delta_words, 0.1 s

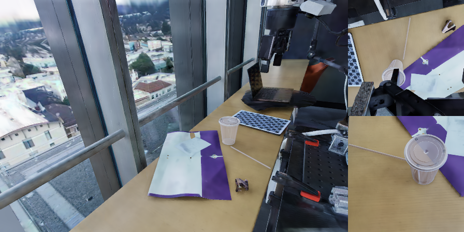R 291 126 568, -3 100 8, -74 3 -67, 89. Camera 520, -4 41 91, 100 9 0

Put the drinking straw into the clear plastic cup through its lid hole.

R right 3 down 39 away 13 tipnear 1 cw 2
